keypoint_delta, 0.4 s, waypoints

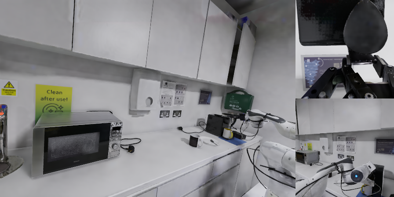R 991 232 1373, -55 21 81, -83 -1 -56, 44. Camera 501, 1 10 100, 99 -12 0

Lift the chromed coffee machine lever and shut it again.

R472424544477538469543539515
